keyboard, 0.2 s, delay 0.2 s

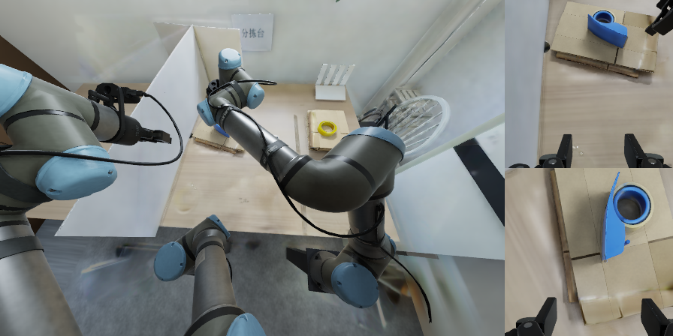R -147 550 557, -22 97 13, 53 0 85, 76. L -324 379 300, 5 89 45, 100 -1 -10, 50. Camera 785, -3 90 44, 100 3 0

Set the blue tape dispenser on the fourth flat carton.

esc
